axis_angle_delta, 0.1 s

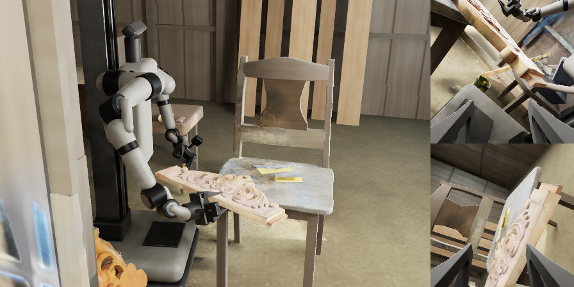R 358 -413 113, 76 66 0, 25 -29 -93, 53. L 145 192 0, 19 -98 -1, -72 -14 68, 53. Camera 479 -1818 827, -9 93 -34, 100 10 0

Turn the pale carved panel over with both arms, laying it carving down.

right position: 0.0 0.0 0.0; gripper: 5.4
left position: -1.9 -1.9 -0.1; rotation: -0.33 0.93 0.15 10.2; gripper: 5.4
